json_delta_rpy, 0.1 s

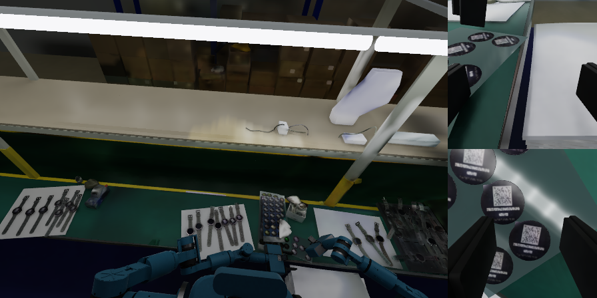R 418 -416 39, 24 18 -95, 62 -78 1, 41. L 344 -318 15, 10 -96 -27, -100 -10 0, 72. Camera -73 59 1272, 70 5 -71, 9 -100 3

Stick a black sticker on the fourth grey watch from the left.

{"right": {"position": {"x": -1.2, "y": 0.4, "z": -4.5}, "rotation": {"roll": 0.0, "pitch": 0.3, "yaw": 0.1}}}
